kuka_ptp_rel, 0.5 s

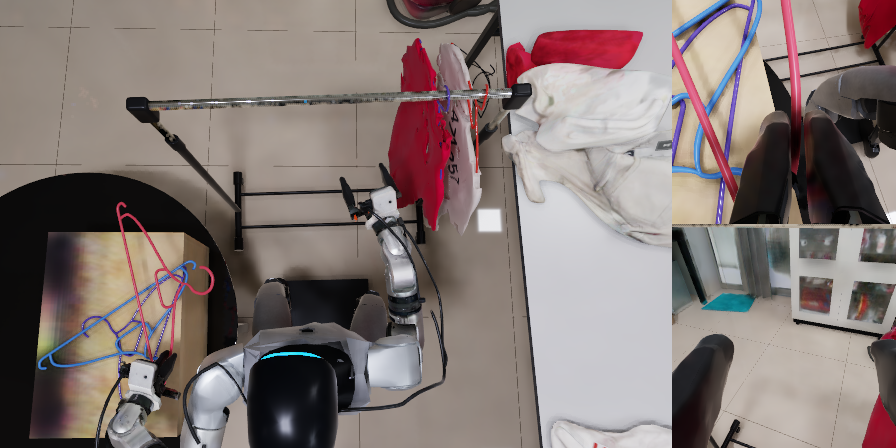R joints -8 -10 -1 -23 17 38 10, 362 -120 896, 93 33 -17, 32 -94 -5, 77. L joints 73 28 37 -1 -34 -20 -60, 2 303 790, 69 -22 -68, -25 -97 6, 5. Camera 86 -25 1863, 18 -4 -98, -3 -100 3

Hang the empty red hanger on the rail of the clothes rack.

R: PTP_REL {A1 2.04, A2 0.24, A3 -0.60, A4 -0.75, A5 -0.41, A6 -2.62, A7 -0.12}
L: PTP_REL {A1 -19.90, A2 4.32, A3 -15.57, A4 -11.53, A5 -10.30, A6 21.81, A7 6.05}
L: GRIP(0.0)
